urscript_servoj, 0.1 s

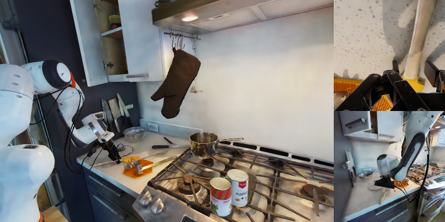R joints 48 34 -13 -117 -34 152 108, 523 308 15, 30 -26 -92, 65 76 0, 43. Camera -4 -560 562, 75 61 -25, 61 -78 -8
servoj([0.8448, 0.6001, -0.2345, -2.0359, -0.5936, 2.6500, 1.8892])
rq_move(130)

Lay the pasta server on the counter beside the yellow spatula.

servoj([0.8509, 0.5598, -0.2316, -2.0570, -0.5918, 2.6294, 1.8810])
rq_move(132)
